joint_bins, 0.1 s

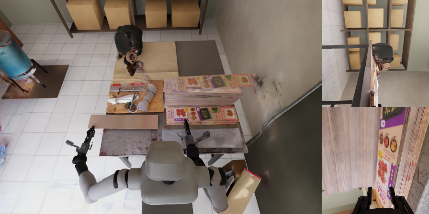R joints -25 17 -18 -136 87 -22 -38, 414 -151 99, 95 6 -32, -31 -5 -95, 33. L joints 13 47 -16 -54 -118 46 -36, 434 567 18, 98 -21 0, 0 1 100, 3. Camera -122 25 1222, 52 0 -86, -2 -100 -2

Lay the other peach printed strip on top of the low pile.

125 142 136 132 143 145 150 122 135 130 122 117 125 128 129 0
